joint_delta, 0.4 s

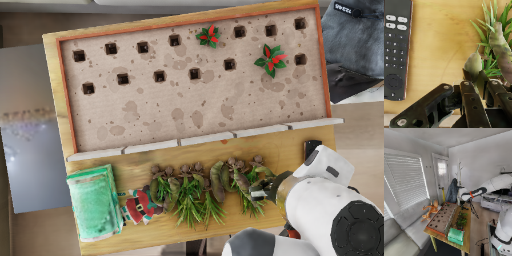R joints -7 -12 -5 -136 -2 122 -21, 447 -97 65, -4 1 -100, -18 98 2, 13. Camera 602 102 777, -6 -5 -100, 0 -100 5

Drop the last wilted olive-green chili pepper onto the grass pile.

R500486501462497548511487
